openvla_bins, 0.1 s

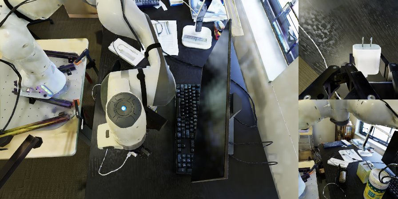R -55 175 684, -2 45 89, 80 54 -26, 42. Camera 880, 0 -45 -89

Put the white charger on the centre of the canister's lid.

130 112 123 128 128 128 6
